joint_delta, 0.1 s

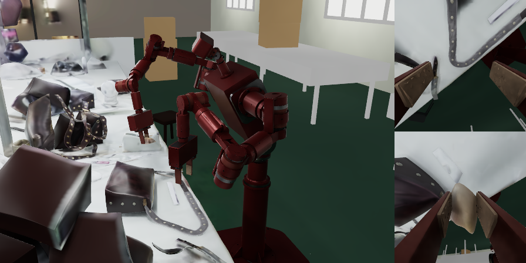R joints 45 83 -32 -70 130 65 94, 546 -170 167, -12 19 -98, -72 -69 -4, 28. L joints -25 53 -23 -113 -96 110 -31, 489 355 214, 0 0 -100, -70 -71 0, 74. Base. Head -22 60. Camera 821 1575 853, -28 -90 -34, -95 30 0

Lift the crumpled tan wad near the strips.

R511480510518530518574482 L500500500500500500500501 B500500500
